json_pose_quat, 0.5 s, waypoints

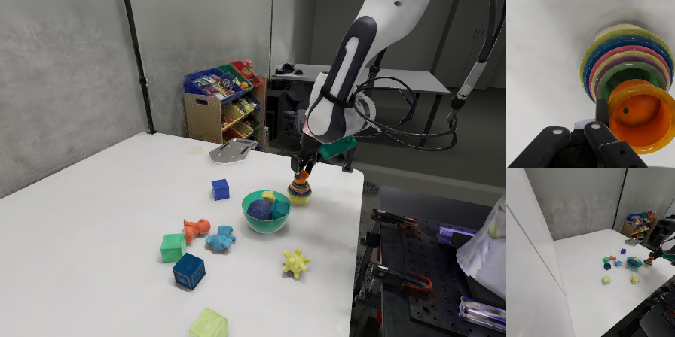R 442 -269 120, 17 -11 -98, 50 87 -1, 50. Camera 318 479 571, 33 -80 -50, -93 -38 0
{"arm": {"position": [0.442, -0.269, 0.120], "rotation": [0.096, 0.257, 0.961, -0.031], "gripper": 0.050}}

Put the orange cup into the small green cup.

{"arm": {"position": [0.436, -0.269, 0.107], "rotation": [0.096, 0.258, 0.961, -0.030], "gripper": 0.011}}
